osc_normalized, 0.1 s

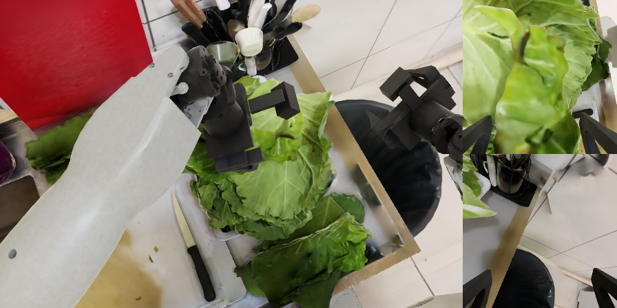R 442 -241 235, 79 3 -61, 32 -87 38, 89. L 442 33 284, -19 -29 -94, -97 23 12, 79. Camera 206 157 1009, 30 -13 -95, -39 -92 0

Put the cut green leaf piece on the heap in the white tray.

[0.000, 0.000, 0.000, 0.000, 0.000, 0.000, -0.98, 0.016, -0.075, 0.000, -0.003, 0.002, -0.016, -0.69]
